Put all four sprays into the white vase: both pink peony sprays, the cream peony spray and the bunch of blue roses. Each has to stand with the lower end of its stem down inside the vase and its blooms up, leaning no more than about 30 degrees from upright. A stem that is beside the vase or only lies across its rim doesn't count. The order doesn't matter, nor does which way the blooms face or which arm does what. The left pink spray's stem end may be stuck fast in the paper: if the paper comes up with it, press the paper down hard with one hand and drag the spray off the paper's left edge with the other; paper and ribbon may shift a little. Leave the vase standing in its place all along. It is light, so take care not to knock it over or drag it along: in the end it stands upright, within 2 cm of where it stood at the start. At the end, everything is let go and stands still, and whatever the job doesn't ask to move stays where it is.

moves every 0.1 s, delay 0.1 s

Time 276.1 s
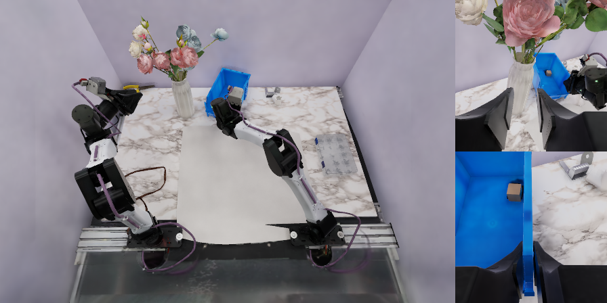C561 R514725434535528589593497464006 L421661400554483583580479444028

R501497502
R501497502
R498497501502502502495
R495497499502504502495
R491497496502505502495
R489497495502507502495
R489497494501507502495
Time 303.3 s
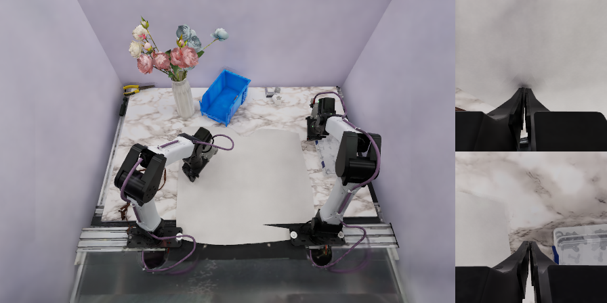C561 R595737397501589547600500498000 L466741350503600505583500444000

R498503502 L503497506503500499500
R496507504501499501500 L503498506503500499500
R495510506501498501500 L503500505503500499500
R494512508502497501500 L503502505503500499500
R493511510503497501500 L504502505503500498500
R491510511504496501500 L503501505
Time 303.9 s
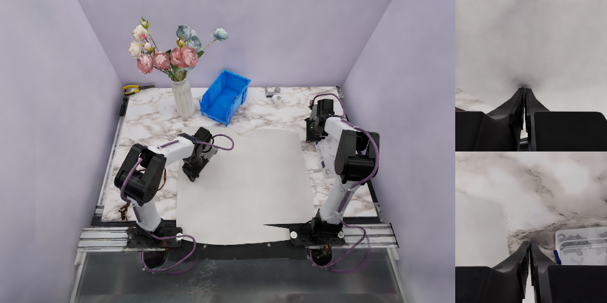C561 R595740397500590545600501498000 L466741350504600506583500444000

R488506511505496501500 L503501503
R484503511504496501500 L502501503
R482501510504496501500 L502501502
R481502509503497501500 L501501502
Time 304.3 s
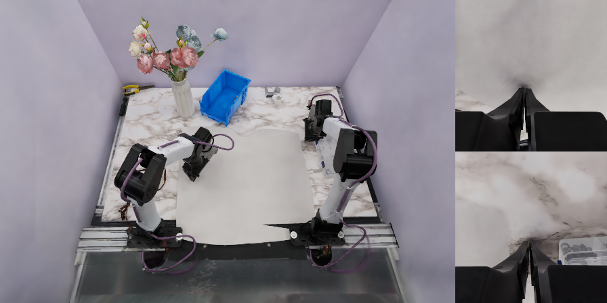C561 R593742399500589546600500500000 L466741351504600506583500444000

R482501511503497501500 L501500502
R482501512502498501500 L501500502
R482501515502497501500
R483501516502497501500
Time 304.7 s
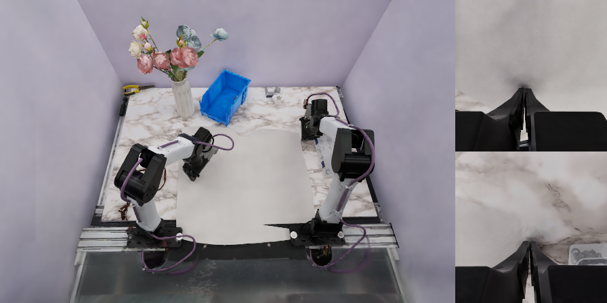C561 R589742402499588547600500503000 L466741351504600507583500444000

R484501515501497501500
R485502514501497501500
R484502513500496502500
R482502512500495502500
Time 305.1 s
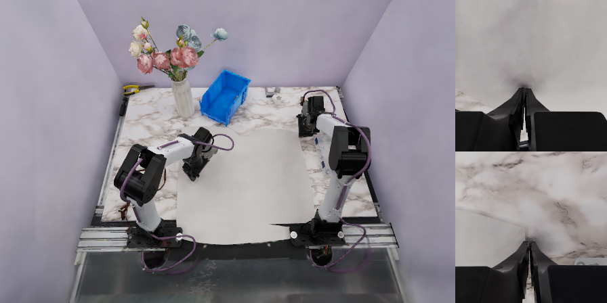C561 R587742406498588548600500505000 L466741351504600507583501444000

R480502512499495502500
R479502511499494502500
R478502510499494502500
R478502509499494502500
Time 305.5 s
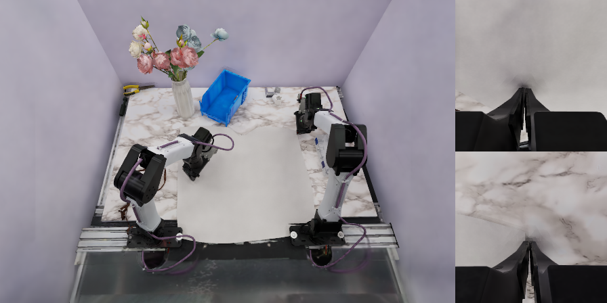C561 R585742411497587549600499507000 L466741351504600508583501444000

R477502508499493502500
R477502509499493502500
R476502509499493502500
R476502509498493502500
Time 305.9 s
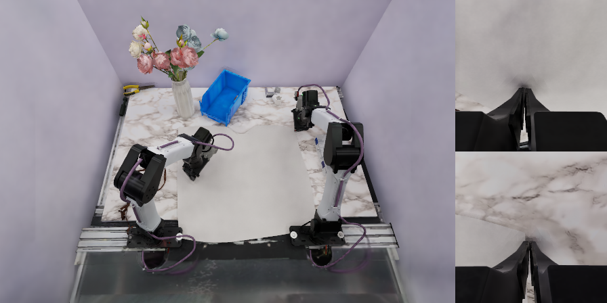C561 R583742414496587549600499510000 L466741351504600508583501444000

R478502505498494503500
R481502501498495503500
R483502498498495503500
R485502497498496503500
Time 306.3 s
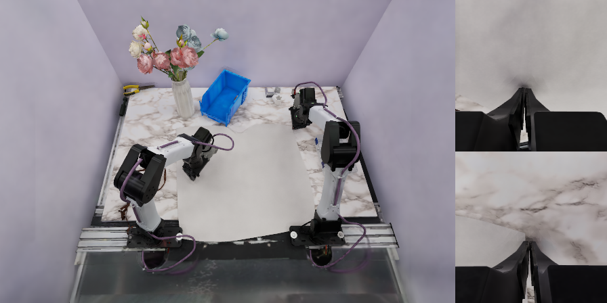C561 R581742417496587549599499512000 L466741351504600508583501444000

R484502497499496503500
R485502497499496503500
R485502497499496503500
R486502497499496503500
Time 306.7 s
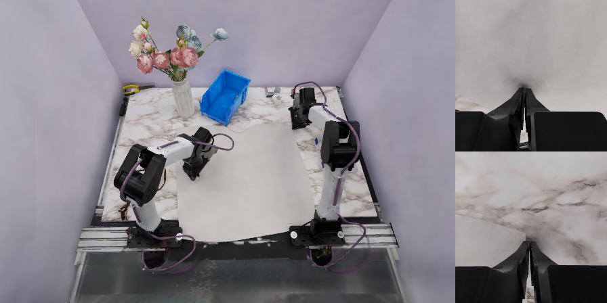C561 R581742416495587548599498513000 L466741351504600508583501444000

R488502497499497503500
R490502497499498503500
R492502497499499503500
R496502498
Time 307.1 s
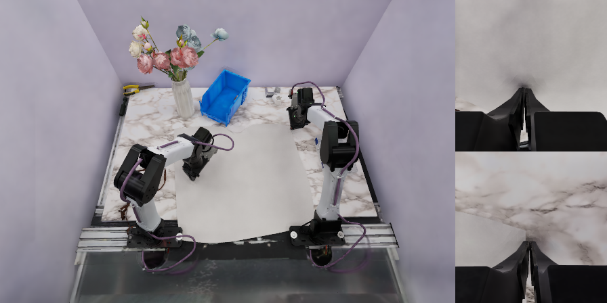C561 R578742416493587548599500516000 L466741351504600508583501444000

R499502498
R501502498
R502502498
R502502498
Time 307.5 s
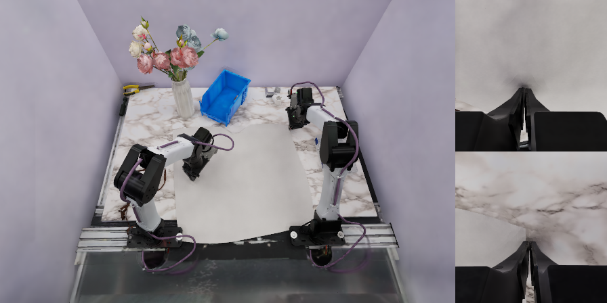C561 R577742416491587548599501517000 L466741351504600508583501444000

R503502499
R504502499
R504502499
R504502499
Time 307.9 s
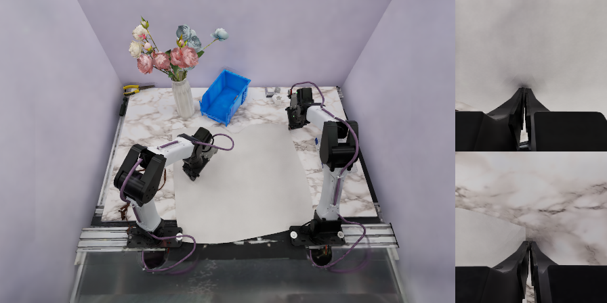C561 R577742416490587548599502516000 L466741351505600508583500444000

R504502499 L500502500
R504502499 L500504500
R504502499 L500506499
R504502499 L499507499
R501502502499500499500 L499507499
R499501505499499499500 L499507499
R497501507 L499507499
R495501510500498499500 L499507499
R493501513501497499500 L499507499
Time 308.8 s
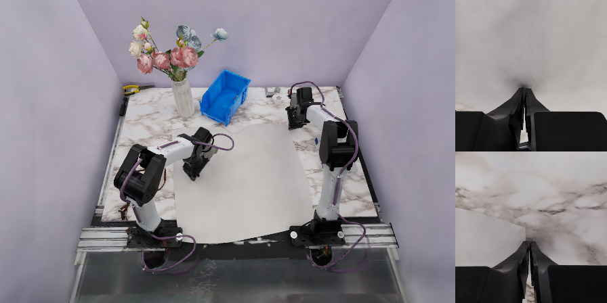C561 R577742416490588546599502516000 L466741351505600508583500444000

R491501515501496499500 L499507499
R489501517502496499500 L499507499
R488501516502495499500 L499507498
R487501515502495499500 L500507498
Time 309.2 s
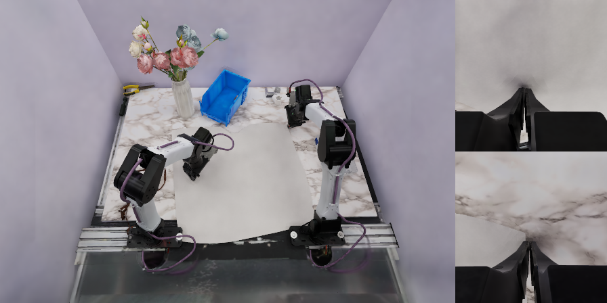C561 R576742419490588546599502517000 L466741351505600508583501444000

R486501516502494499500 L500507498
R485501516502494499500 L500507498
R485501516502494499500 L500507498
R485501515501494500500 L500507498
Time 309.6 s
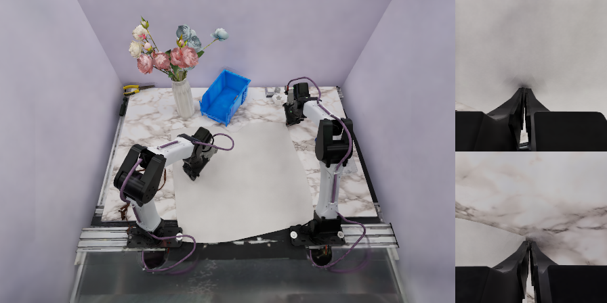C561 R574742422490588546598502518000 L466741351505600508583501444000

R485501514501494500500 L500507497
R486501511502494500500 L500507497
R488501508502495500500 L500507497
R489501506502495500500 L500507497
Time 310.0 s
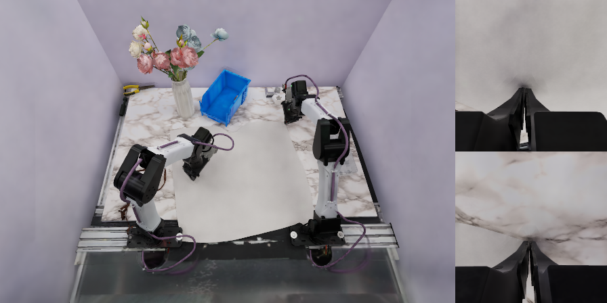C561 R573742425489588546598501520000 L466741351504600509583501444000

R489501506502495500500 L500507497
R489501506502495500500 L500507497
R489501506502496500500 L500507497
R489501506502496500500 L500507497
R489501506502496500500 L500507497
R492491503502496500500 L500507497
R496480501502496500500 L500507497
R504469495501497500500 L500507497
R512458489500497500500 L500507497
R529450476497501500500 L500494497
R546443467496504499500 L499481497
R560438464498507498500 L498466497
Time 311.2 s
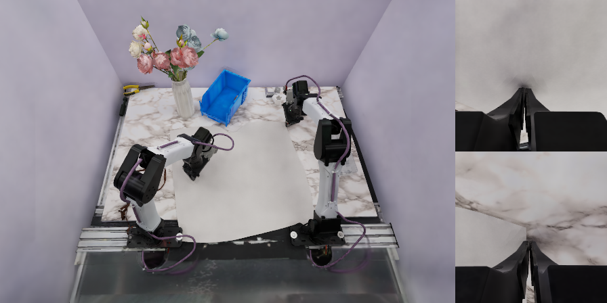C561 R575739418487592538598505520000 L466741351504600509583501444000

R572439462498509496500 L496452497
R576446460497510495500 L489437500504497499500
R572452458496509494500 L482431499507495498500
R569461455495507491500 L467429496511490496500
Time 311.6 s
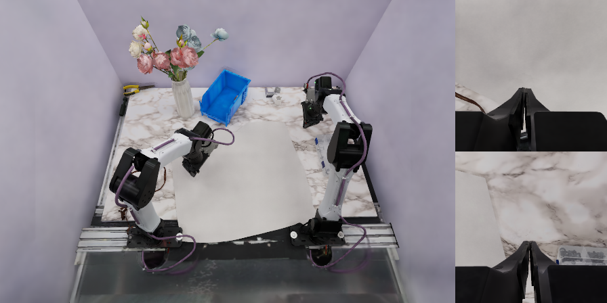C561 R594726406492594533600506507000 L467728353508599512583500445000

R567466455494505488500 L456429497513486495500
R568473457495503482500 L452432497515485494500
R570479459496502477500 L454435498516486493500
R570486460496501473500 L463447497513490495500
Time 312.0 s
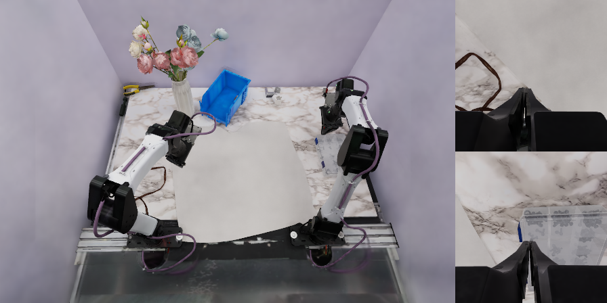C561 R610724393500597524600500501000 L454709354513594531592501460000

R570488464497500470500 L471456497510493496500
R572488471499499467500 L483473496505497498500
R574488476501498466500 L491484496
R569484483503498468500 L495491495
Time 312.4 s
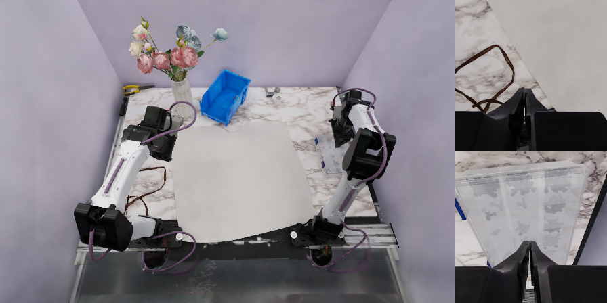C561 R624728380518597513598481503000 L448700354514591540595499467000

R564481488504499470500 L496491496
R550475498506499476500 L496491497
R537472504507499481500 L495491497
R528471507507499485500 L496492498
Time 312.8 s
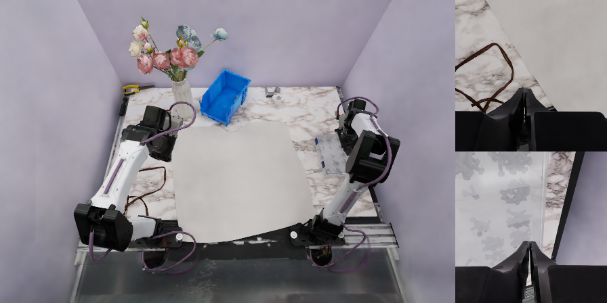C561 R633731375532594512594467505000 L448699354515591539594499466000

R524471506507500487500 L497493499
R522472504506500489500 L498496499
R521473503506501490500 L498498500
R518476502505501491500
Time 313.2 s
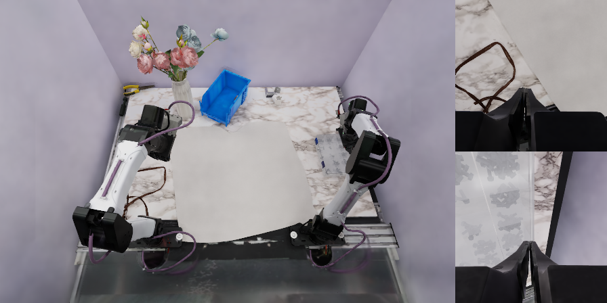C561 R635729376536592514593463505000 L447697353515591540594500466000

R514483501503501493500
R508493501501500496500
R502501500
R500503501
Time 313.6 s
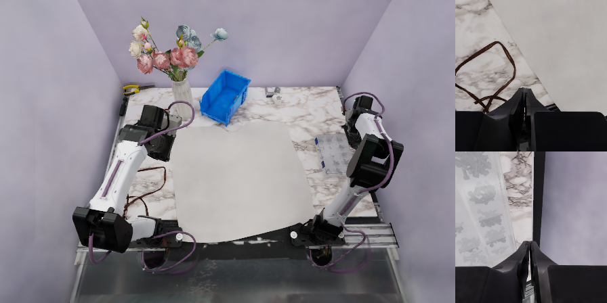C561 R640723377543588518590456503000 L447697353515591540594500466000

R499503500
R499504500
R499503500
R499503500
R499503500
R499503500
R499503500
R499503500
R499503500
R499503500
R499503500
R499503500
R499502500
hold
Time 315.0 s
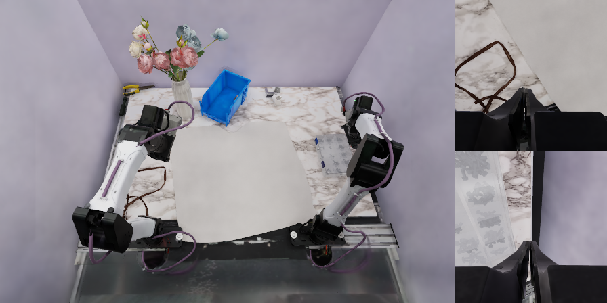C561 R640723377543589517590456503000 L447697353515591540594500466000

hold
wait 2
R506506501499501503500
R512513502498501505500
R518518504498501507500
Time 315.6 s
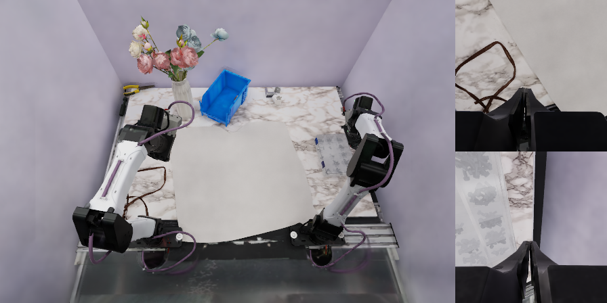C561 R641725377541590516591458503000 L447697353515591540594500466000

R520518505498501508500
R516516507499500507500
R512515508499499507500
R506515506500498505500
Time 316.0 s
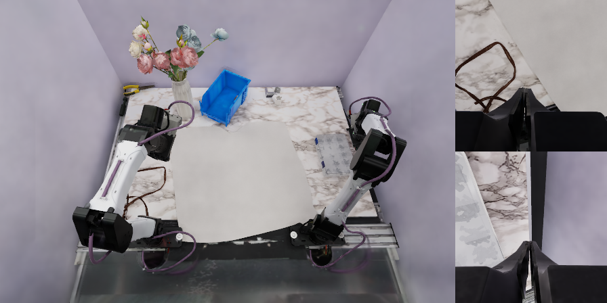C561 R647733377535593513594465501000 L447697353515591540594500466000

R503515505500498503500
R501514504
R500514505
R495512504
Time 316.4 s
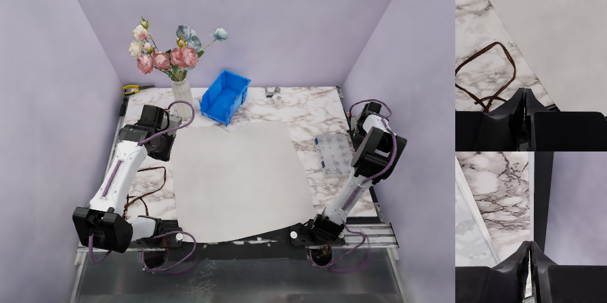C561 R648737378532594513595468502000 L447697353515591540594500466000

R490510501
R485507500
R484504500
R481500502
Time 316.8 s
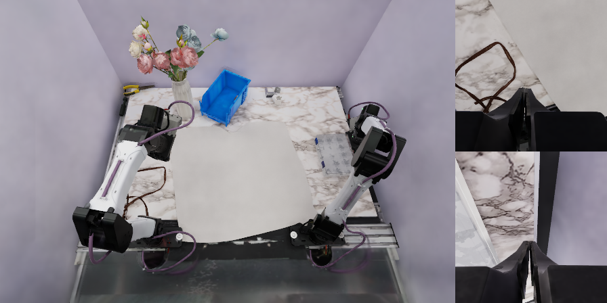C561 R647740377531594512595468502000 L447697353515591540594500466000

R480497504
R480495503
R479494502
R475494502
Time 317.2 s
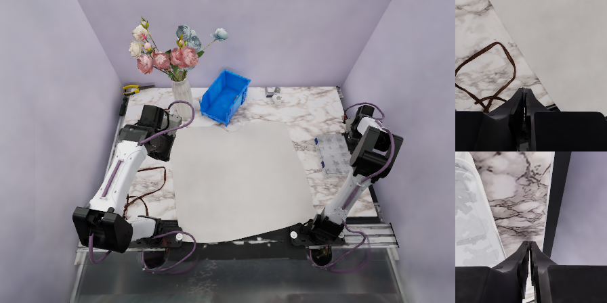C561 R644741377533594511594466503000 L447697353515591540594500466000

R472495502
R472495501
R472495500502501502500
R477495500502501502500
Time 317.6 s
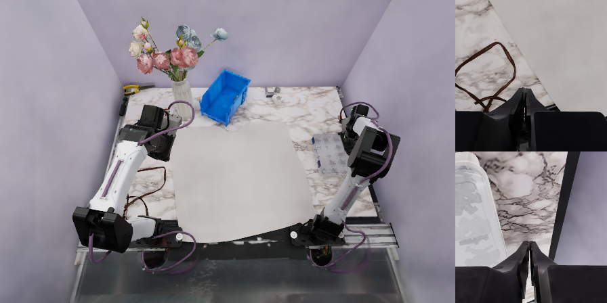C561 R640740377534593511594466504000 L447697353515591540594500466000

R481495500502501502500
R484496499
R486496498
R486496498
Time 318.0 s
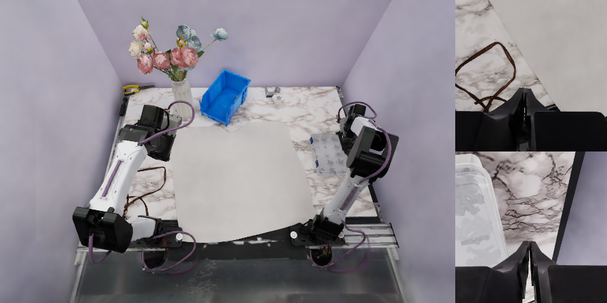C561 R639740378534593512594466503000 L447697353515591540594500466000

R486496498
R487496499
R491497500
R496498500
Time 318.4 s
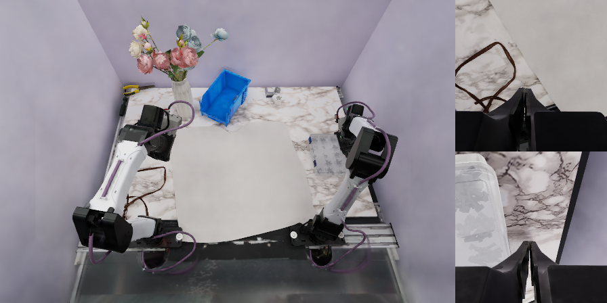C561 R635739378533593513594466502000 L447697353515591540594500466000

R499499499
hold
hold
hold
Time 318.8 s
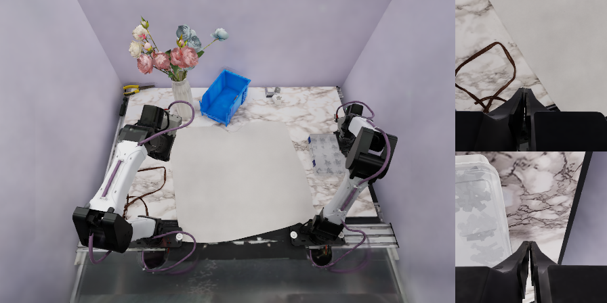C561 R635739378532594513594467502000 L447697353515591540594500466000

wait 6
R497499498
R494499497
R490500496
R487501496
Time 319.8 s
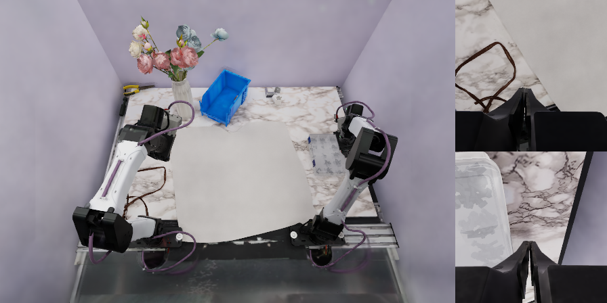C561 R634739377532594513595467502000 L447697353515591540594500466000

R489502498
R492502499
R496503500
R497503500
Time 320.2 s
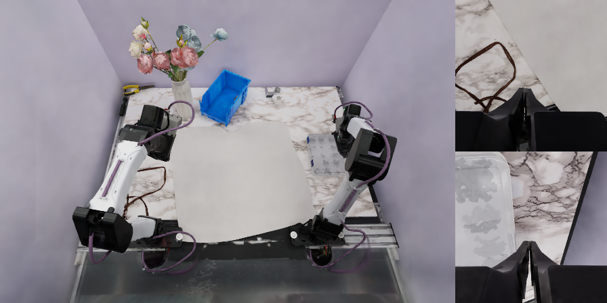C561 R632738376532594513595467502000 L447697353515591540594500466000

R497503500
R497503500
R497503500
R498503500
R498503501
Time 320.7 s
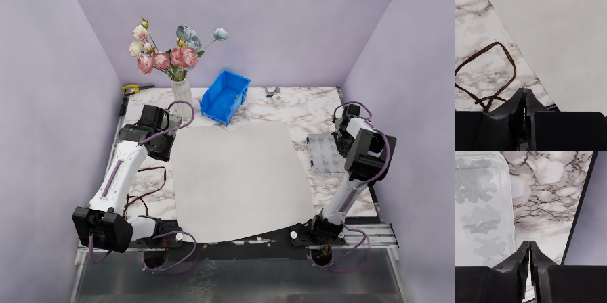C561 R632738376533594513594467502000 L447697353515591540594500466000

R499502501
R500502502
R500502502
R500502501
R500502501
R500502501
R500502501
R500502501
R500502501
R500501501
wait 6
R502491502 L500501500500500500540
R504480502 L500501500500500500540
R505466502501499501500 L501501500500500500540
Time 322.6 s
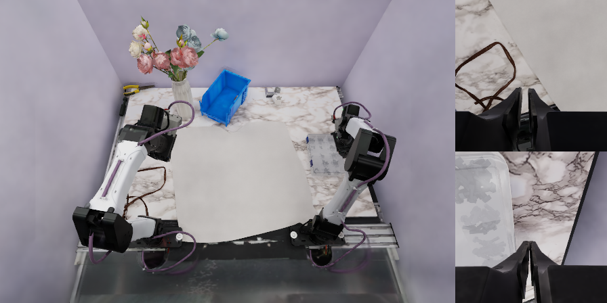C561 R631739376533594512594467502000 L447697353515591540594500466023

R505453502502498502500 L501500500500500500540
R498441501508495507500 L500500500500500500540
R491432498513492510500 L501501500500500500530
R484427497517490514500 L501501500500500500508
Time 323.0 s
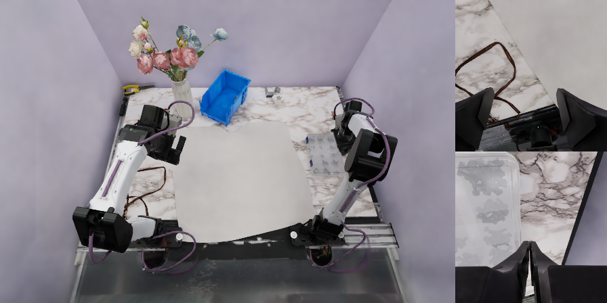C561 R628733377524596515597475504000 L447697353515591540594500466080

R481427497519488515500
R477434496519487517500
R474439496518486518500
R472442497520484518540
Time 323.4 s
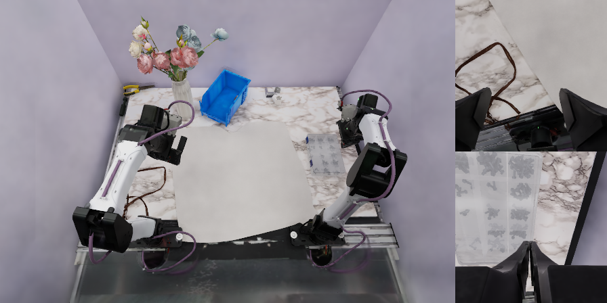C561 R619715377503593536599493511000 L447697354515590540594500466085

R471443498522483517540
R469445499525481515540
R467449499526480514540
R465456497526478513540
